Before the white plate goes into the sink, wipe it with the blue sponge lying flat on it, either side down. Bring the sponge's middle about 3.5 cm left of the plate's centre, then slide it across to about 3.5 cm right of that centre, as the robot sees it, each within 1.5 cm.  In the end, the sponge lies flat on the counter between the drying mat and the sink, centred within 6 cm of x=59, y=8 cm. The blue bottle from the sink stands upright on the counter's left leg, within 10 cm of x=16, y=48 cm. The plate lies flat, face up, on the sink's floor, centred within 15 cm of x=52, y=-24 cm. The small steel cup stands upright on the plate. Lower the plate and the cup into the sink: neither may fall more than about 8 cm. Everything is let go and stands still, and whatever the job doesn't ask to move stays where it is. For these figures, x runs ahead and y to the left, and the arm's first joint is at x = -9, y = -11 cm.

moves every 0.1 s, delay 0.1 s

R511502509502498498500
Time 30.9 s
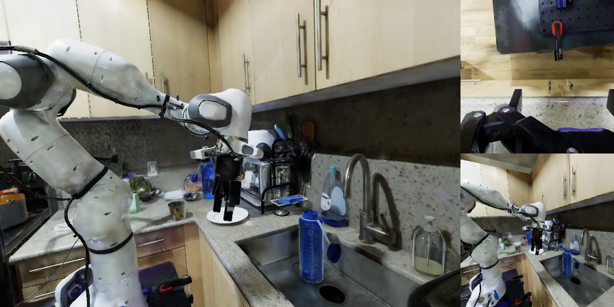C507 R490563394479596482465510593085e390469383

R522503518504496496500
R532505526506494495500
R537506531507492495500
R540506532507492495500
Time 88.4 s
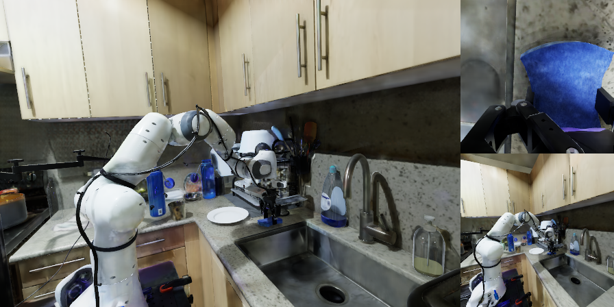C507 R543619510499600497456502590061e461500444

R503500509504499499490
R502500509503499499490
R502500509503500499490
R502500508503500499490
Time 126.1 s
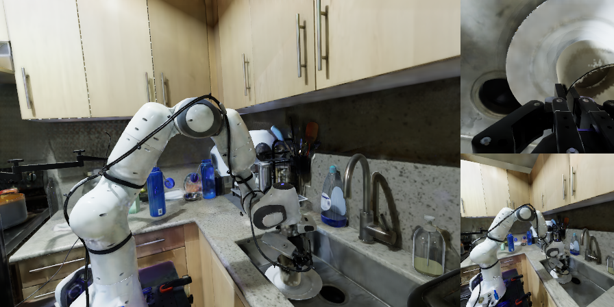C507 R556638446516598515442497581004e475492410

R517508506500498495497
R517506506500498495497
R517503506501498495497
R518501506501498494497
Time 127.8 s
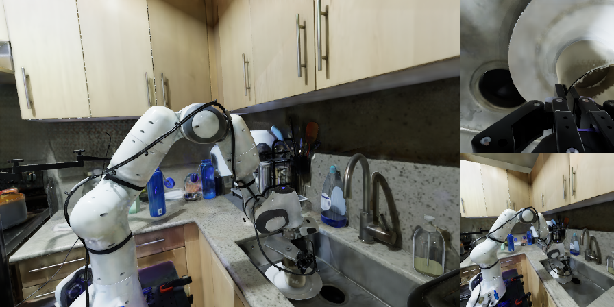C507 R561641448520597515440500580004e478496411

R499498499
R499498499
R499498499
R499498500
R499498500
R498499500
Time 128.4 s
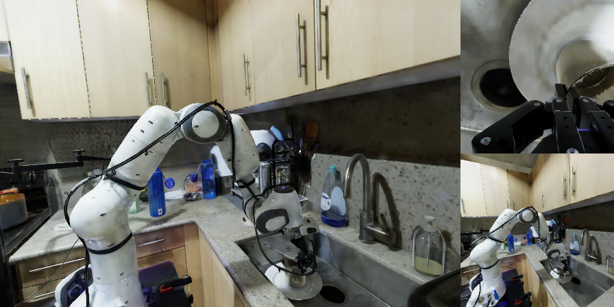C507 R561641448521597515441500580004e478496411

R498500499
R497500499
R497500499
R497500499500500500533
R498500499500500500533
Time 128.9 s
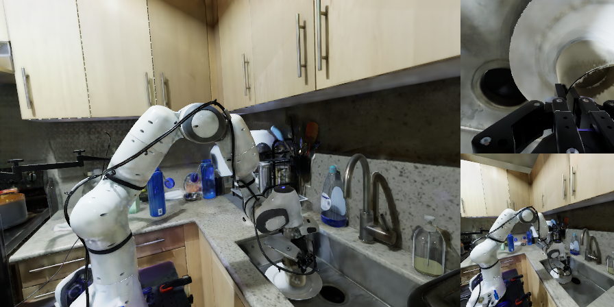C507 R561641448521597515441500580004e478496411

R499500500500500500531
R499500500500500500522
R499501500500500500513
R499502500500500500505
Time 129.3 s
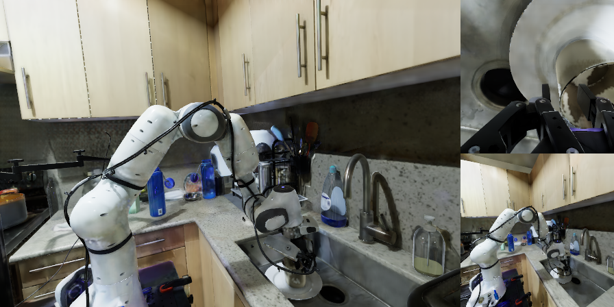C507 R561640448521597515441500580034e477495411

hold
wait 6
R499487499
R496474496
R493462495500500500540
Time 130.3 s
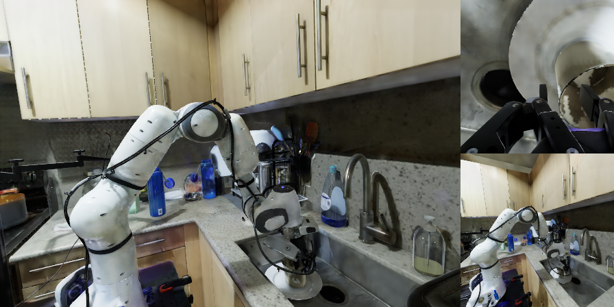C507 R561640448521597515441500580036e477494411

R488454493500500501540
R484451491500500502540
R481450490500500502539
R480451490500500503530
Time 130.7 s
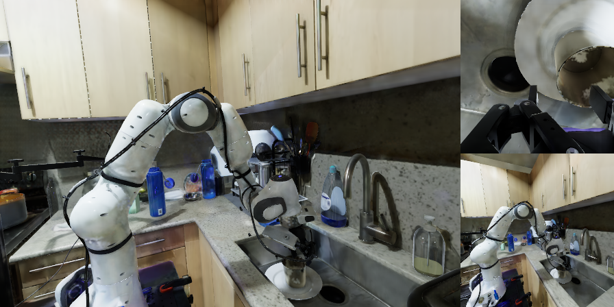C507 R560628447523596515441501580060e471487409

R479452490500500503521
R479453491500500503513
R479453492
R483466494
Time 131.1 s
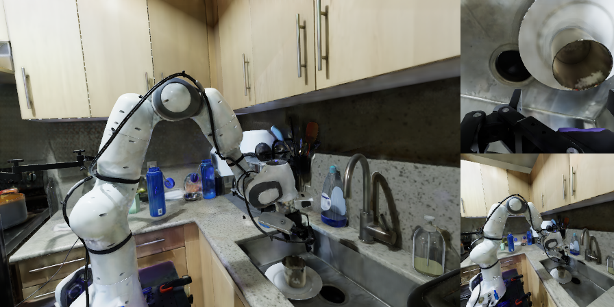C507 R557615445523596515440502580086e461479407

R486479495
R490491496501500503500
R492499497501500503500
R494501498501500503500
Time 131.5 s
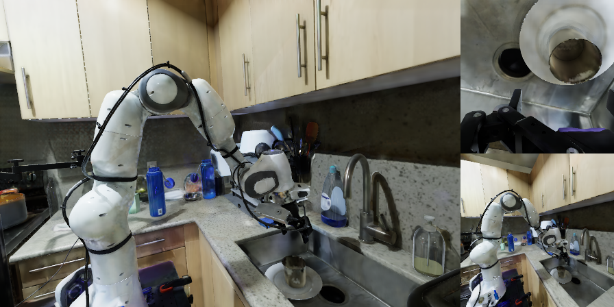C507 R554608444523596514440502580086e455475405

R496501499501500503500
R497499500
hold
R501498500
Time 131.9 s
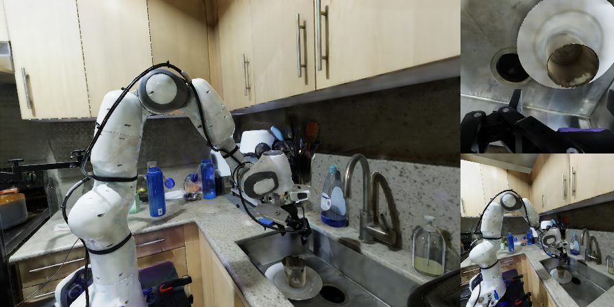C507 R553609444521597515441500581086e455475405

R501498500
R502499500
R502499501
hold
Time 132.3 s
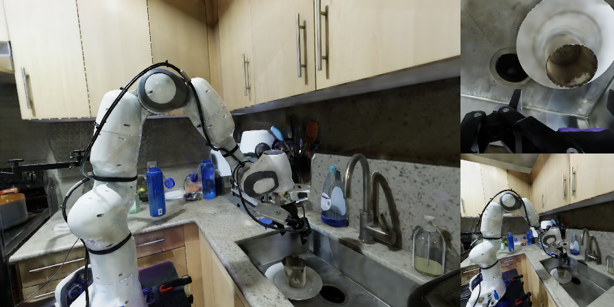C507 R553608444520597515440500580085e454475404

hold
hold
hold
hold
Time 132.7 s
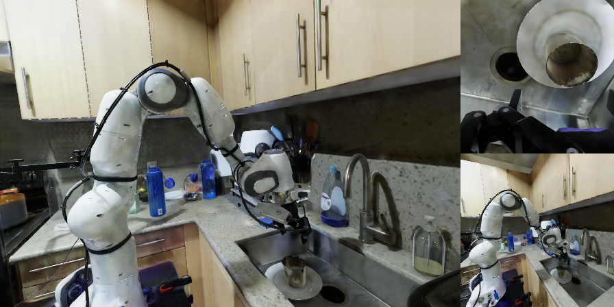C507 R553608444520597515440500580085e454475404

hold
hold
hold
hold
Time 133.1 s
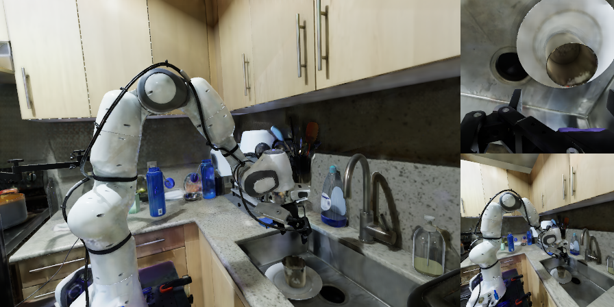C507 R553608444520597515440500580085e454475404

hold
hold
hold
hold
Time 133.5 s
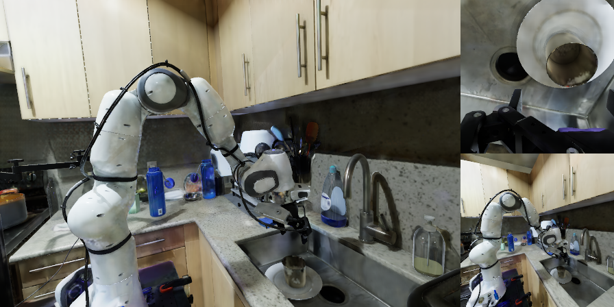C507 R553608444520597515440500580085e454475404

hold
hold
hold
hold
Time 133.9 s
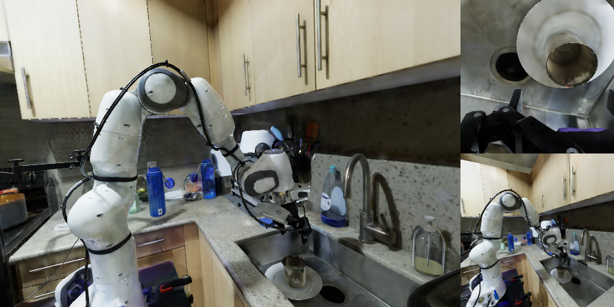C507 R553608444520597515440500580085e454475404

done
